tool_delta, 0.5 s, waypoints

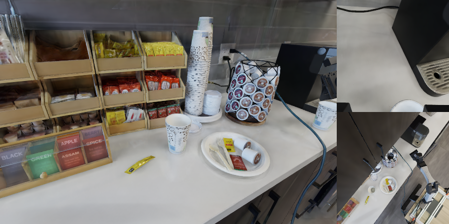R 671 256 634, 8 56 82, 95 -28 10, 29. Camera 405, 1 47 88, 100 -2 0

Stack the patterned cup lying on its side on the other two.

R470493529500498502501
